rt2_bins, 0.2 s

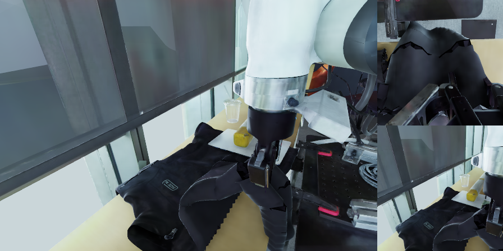R 399 266 173, -1 0 -100, -1 100 0, 34. Camera 341 578 444, 54 -73 -41, -82 -56 -9

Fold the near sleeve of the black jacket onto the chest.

0 128 128 128 128 128 128 255
